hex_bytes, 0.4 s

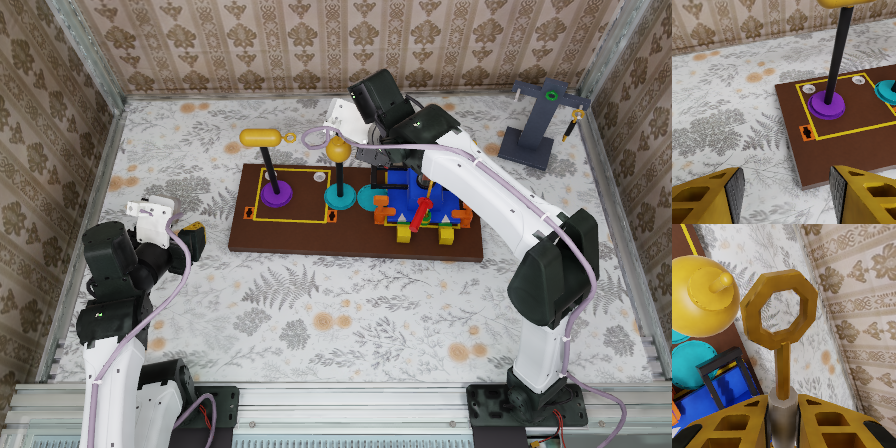R 49 714 596, -13 72 68, 36 -60 71, 11. L -285 759 437, 24 43 87, 97 -1 -26, 44. Camera 959, -2 87 50, 100 3 0

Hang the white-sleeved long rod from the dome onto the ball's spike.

8657D483F7EF783748FFF80080080080080080087D
